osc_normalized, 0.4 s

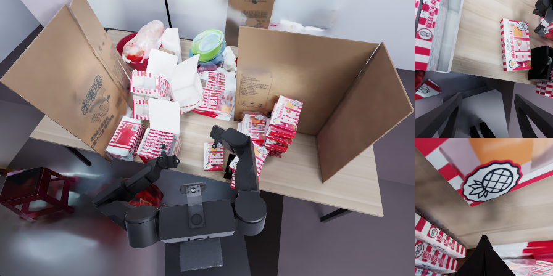R 616 -193 68, 32 -20 -93, 54 84 0, 0. L 394 123 214, 39 -44 -81, -17 -90 40, 63. Camera -158 -43 1390, 50 -3 -86, -11 -99 -2

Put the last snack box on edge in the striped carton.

[0.006, -0.014, -0.140, -0.016, -0.019, 0.029, 0.99, -0.201, -0.220, -0.065, -0.197, 0.009, 0.059, -0.25]
